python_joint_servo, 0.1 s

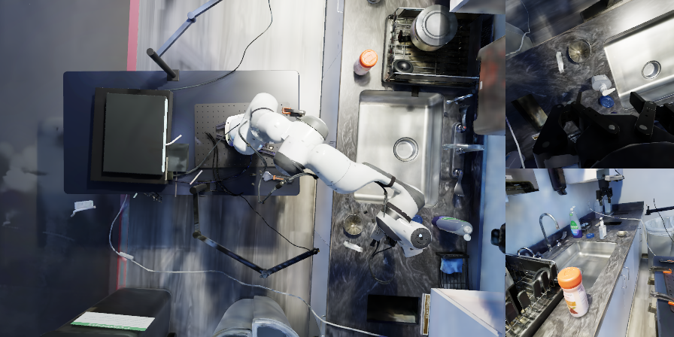R joints -28 21 -12 -85 4 106 -14, 527 -416 410, 0 0 -100, 45 89 0, 88. Camera 47 -187 2157, -4 1 -100, 100 -3 -4
arm.servo_j([-0.491, 0.362, -0.211, -1.486, 0.069, 1.852, -0.240])
arm.gripper.move(0.088)

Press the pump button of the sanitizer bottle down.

arm.servo_j([-0.491, 0.371, -0.211, -1.478, 0.068, 1.852, -0.232])
arm.gripper.move(0.087)
